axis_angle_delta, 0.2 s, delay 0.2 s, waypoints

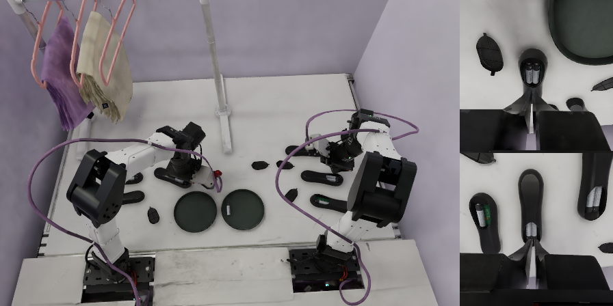R 275 -380 71, 8 32 -94, 98 -21 1, 4. L 291 139 46, 2 -1 -100, -92 38 -2, 3. Camera -166 -26 967, 50 -1 -86, -5 -100 -1

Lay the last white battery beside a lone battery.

right position: 0.1 0.0 0.0; rotation: -0.88 0.48 0.00 0.4; gripper: 0.3
left position: -1.5 8.5 5.4; rotation: -0.11 -0.07 0.99 45.3; gripper: 0.3
